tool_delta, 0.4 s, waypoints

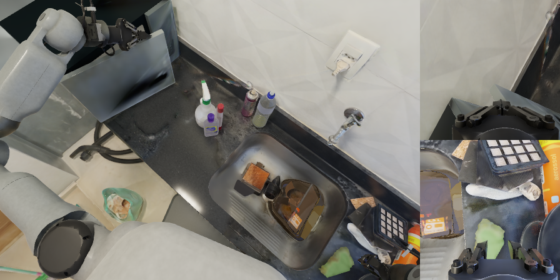R 484 816 -94, 13 99 6, 71 -5 -70, 36. L -209 610 632, 61 56 56, 1 70 -72, 0. Camera 935, 0 93 37, 100 0 0

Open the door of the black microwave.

R500500500500500500499 L517522498497502500500
